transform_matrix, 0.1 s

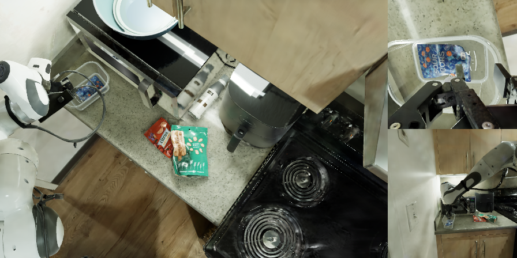R 740 113 130, 15 -19 -97, -60 76 -25, 39. Camera 336 -369 1373, 25 1 -97, 7 -100 0
matrix: -0.783 -0.603 0.150 0.740 -0.621 0.759 -0.194 0.113 0.003 -0.245 -0.970 0.130; gripper: 0.039

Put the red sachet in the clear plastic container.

matrix: -0.843 -0.498 0.203 0.730 -0.537 0.792 -0.289 0.080 -0.017 -0.352 -0.936 0.125; gripper: 0.038
